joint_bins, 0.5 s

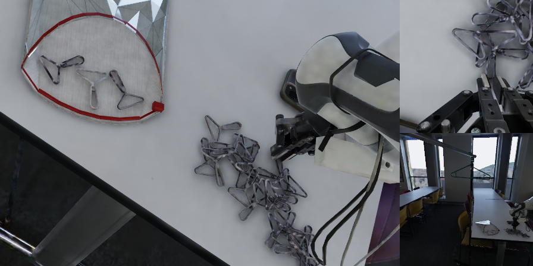R joints -32 54 -3 -81 4 135 -22, 603 -402 13, 0 0 -100, 24 97 0, 12. Camera 302 210 696, 38 -52 -76, -22 -85 47

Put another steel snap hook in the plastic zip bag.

130 102 127 111 127 119 130 1
